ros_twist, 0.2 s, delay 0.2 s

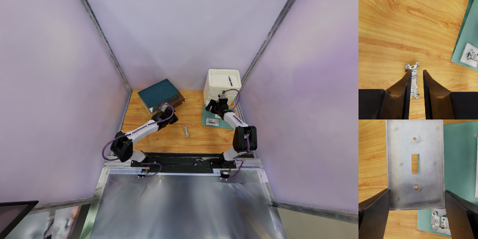R 434 -234 129, 76 21 -61, -6 -92 -38, 69. L 318 61 156, 71 -27 -66, 20 -81 55, 13. Camera -158 25 954, 50 1 -86, 2 -100 0

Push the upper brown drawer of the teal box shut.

right_twist: {linear: {x: -0.006, y: 0.002, z: -0.112}, angular: {x: -0.45, y: -0.01, z: -0.06}}
right_gripper: {position: 0.056}
left_twist: {linear: {x: 0.073, y: 0.017, z: -0.015}, angular: {x: 0.61, y: -0.05, z: 0.42}}
left_gripper: {position: 0.012}
